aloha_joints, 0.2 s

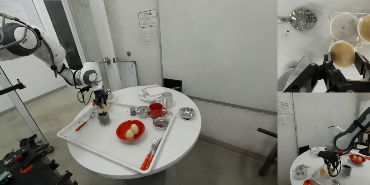R joints 21 57 -4 -85 5 142 98, 663 210 62, -1 -1 -100, 99 13 -1, 39. Camera 139 -559 585, 70 55 -46, 56 -82 -14
[0.373, 1.002, -0.077, -1.483, 0.093, 2.479, 1.713, 0.47]

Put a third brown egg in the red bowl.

[0.377, 0.964, -0.077, -1.510, 0.096, 2.476, 1.721, 0.00]
